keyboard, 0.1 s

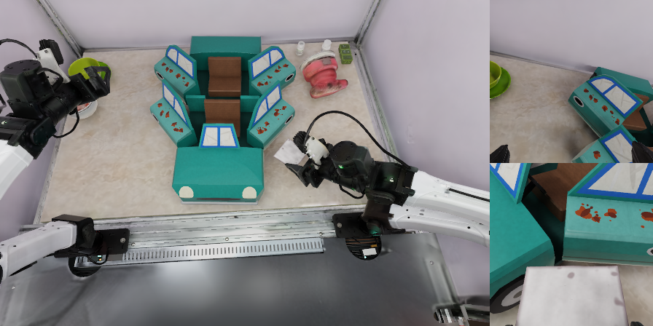R 143 669 329, -63 53 57, 62 -11 78, 69. L -387 530 486, 13 38 92, 94 -34 1, 95. Camera 829, 0 91 42, 100 0 0

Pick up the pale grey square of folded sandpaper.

R> a14 r6 s6 i1 q4 x12
